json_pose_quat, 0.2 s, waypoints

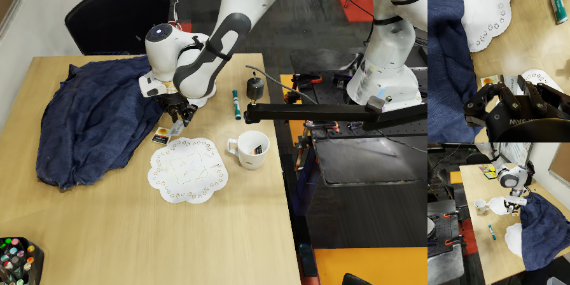R 601 31 60, -8 -5 -100, -86 51 5, 38. Camera 543 844 951, -4 -63 -78, -100 6 0
{"arm": {"position": [0.601, 0.031, 0.060], "rotation": [0.048, 0.495, -0.867, -0.001], "gripper": 0.038}}

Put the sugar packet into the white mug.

{"arm": {"position": [0.577, 0.046, 0.098], "rotation": [0.126, 0.407, -0.905, 0.005], "gripper": 0.000}}
